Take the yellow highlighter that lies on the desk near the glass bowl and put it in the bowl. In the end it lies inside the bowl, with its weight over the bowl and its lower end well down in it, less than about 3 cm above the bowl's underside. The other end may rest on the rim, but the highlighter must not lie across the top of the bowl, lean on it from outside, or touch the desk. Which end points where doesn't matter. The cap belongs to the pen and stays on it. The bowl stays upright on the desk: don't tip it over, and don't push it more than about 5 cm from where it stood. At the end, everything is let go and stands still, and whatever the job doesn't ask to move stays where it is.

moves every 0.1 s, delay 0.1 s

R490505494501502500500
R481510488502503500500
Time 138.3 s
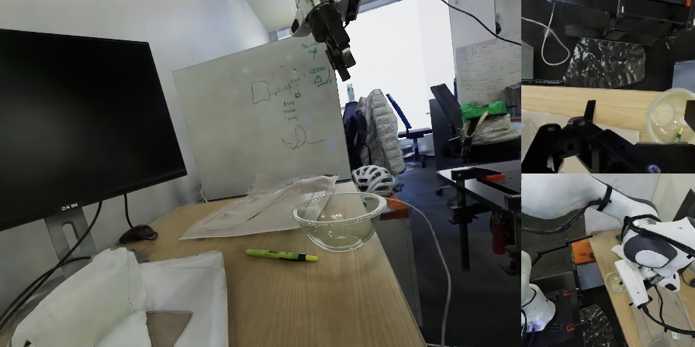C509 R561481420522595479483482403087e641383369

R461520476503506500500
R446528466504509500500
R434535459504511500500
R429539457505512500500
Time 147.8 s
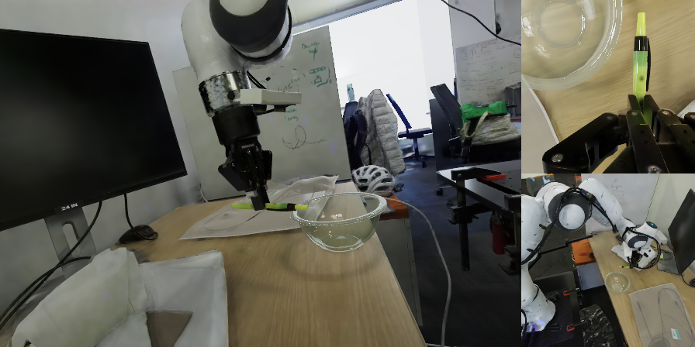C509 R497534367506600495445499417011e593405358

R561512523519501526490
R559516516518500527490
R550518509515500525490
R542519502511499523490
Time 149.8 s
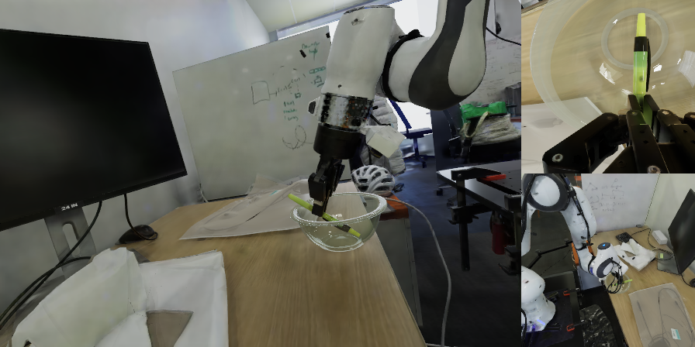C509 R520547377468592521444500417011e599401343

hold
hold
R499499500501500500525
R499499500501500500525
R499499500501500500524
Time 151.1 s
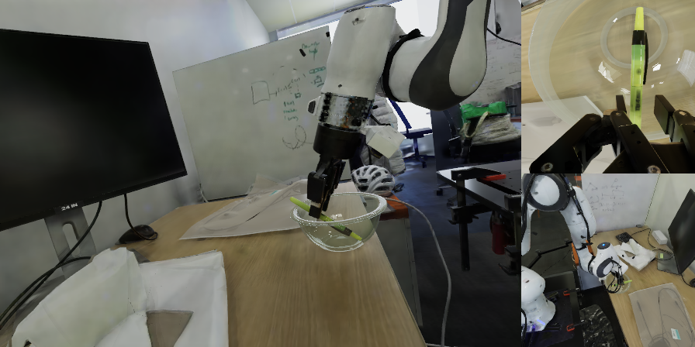C509 R520547377467592522445500417035e599401342

hold
R502491498
R505483496
R509466493498500498500
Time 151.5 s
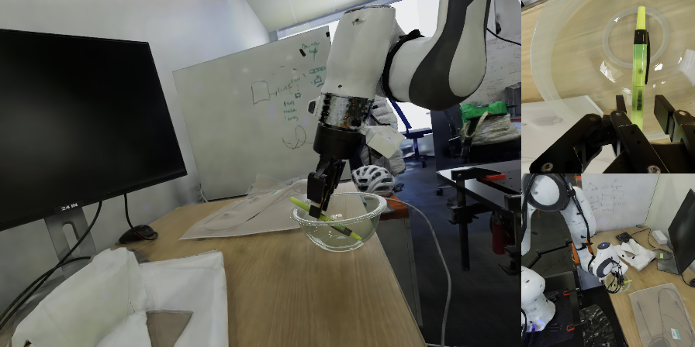C509 R520547378467592523444501417035e600401342

R515452490495500495500
R519441488492500491540
R522436487489499489540
R522441488489498489540
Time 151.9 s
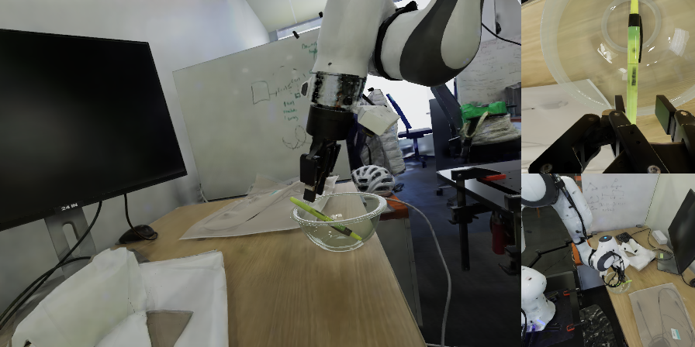C509 R520534377473594523442503419047e611393346

R519448490490497491540
R515465493492497494532
R512479495495496496523
R510490497497497497514
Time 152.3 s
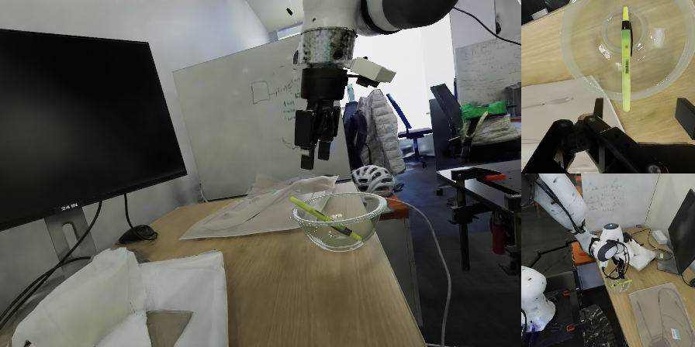C509 R522523375478596516442501418078e623386357

R509496498498497497505
R508498498498497498500
R507498498498497498500
R506497498498498499500
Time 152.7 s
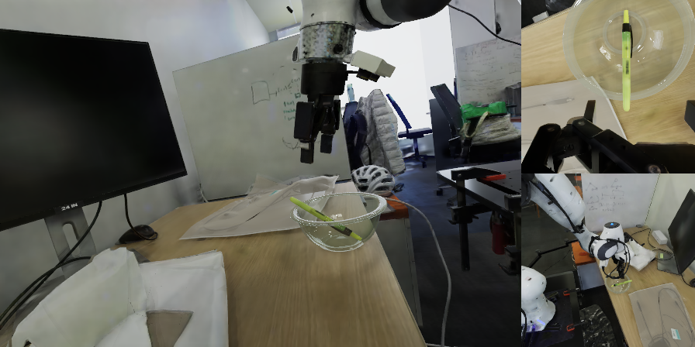C509 R523522375479597515443501418088e625386358

R506497498
R504498498
R503499498
R502500499
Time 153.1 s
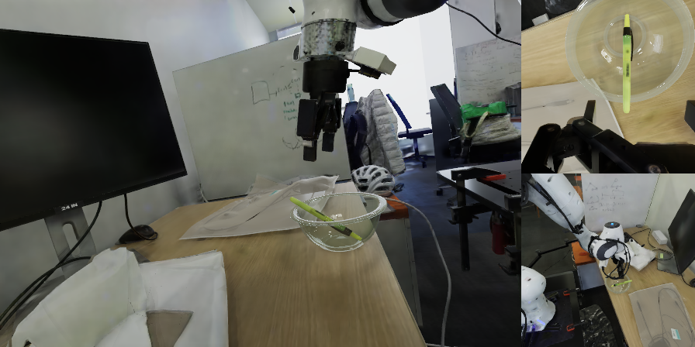C509 R525521374480597513444500417088e626385360

R500501499
hold
hold
hold
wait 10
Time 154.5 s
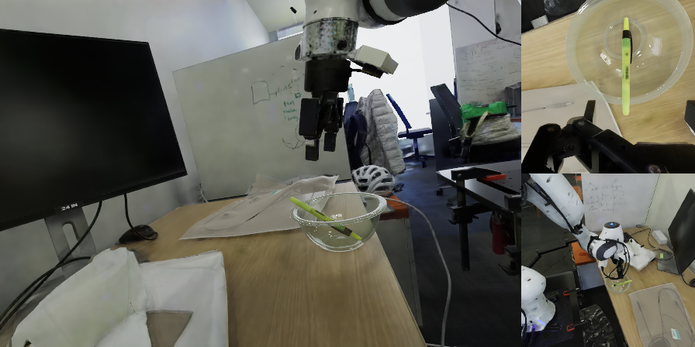C509 R525522374480597513444500417088e627385360

R498499501
R498499500
R498499500
R498499500
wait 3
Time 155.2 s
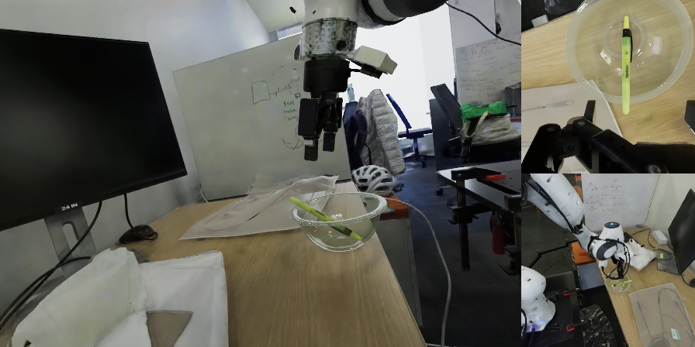C509 R525521374480597513444500417088e626385360

hold
hold
hold
hold
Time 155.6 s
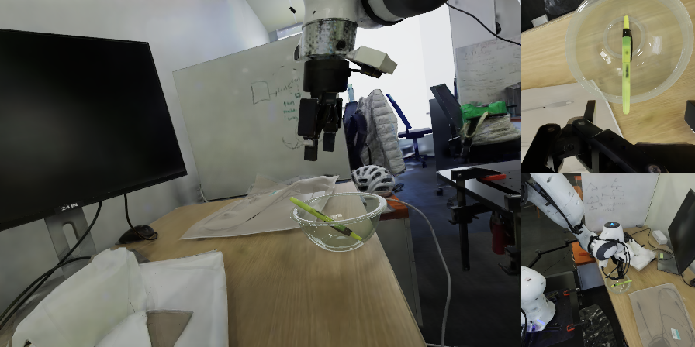C509 R525521374480597513444500417088e626385360

hold
hold
hold
hold
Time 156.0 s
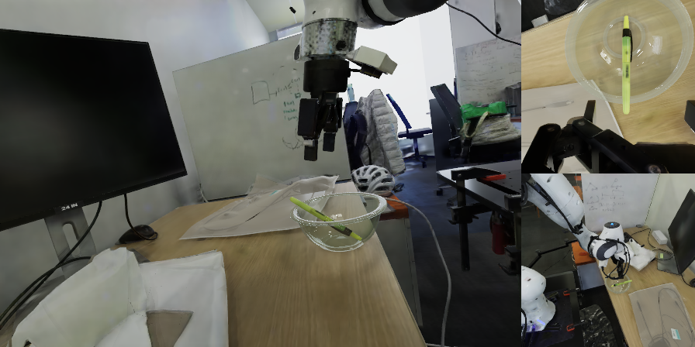C509 R525521374480597513444500417088e626385360

hold
hold
hold
hold
